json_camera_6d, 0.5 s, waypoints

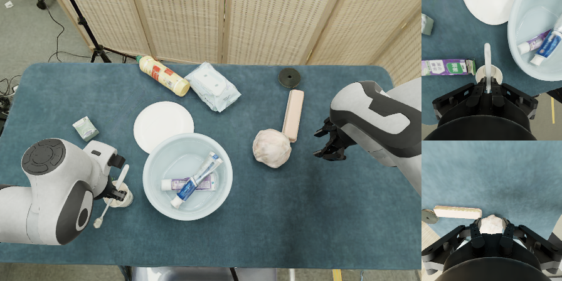R 315 9 770, -31 30 90, -18 91 -36, 53. L -275 147 743, 0 37 93, 93 33 -13, 11. Camera 851, 0 -37 -93
{"right": {"position": [0.315, 0.009, 0.770], "rotation": [0.934, 0.279, 0.225, -0.184, 0.913, -0.365], "gripper": 0.053}, "left": {"position": [-0.275, 0.147, 0.743], "rotation": [0.356, -0.867, 0.348, 0.934, 0.330, -0.133], "gripper": 0.011}}

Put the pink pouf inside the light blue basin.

{"right": {"position": [0.316, 0.010, 0.770], "rotation": [0.933, 0.281, 0.224, -0.186, 0.912, -0.366], "gripper": 0.027}, "left": {"position": [-0.275, 0.146, 0.741], "rotation": [0.355, -0.869, 0.344, 0.935, 0.330, -0.131], "gripper": 0.024}}
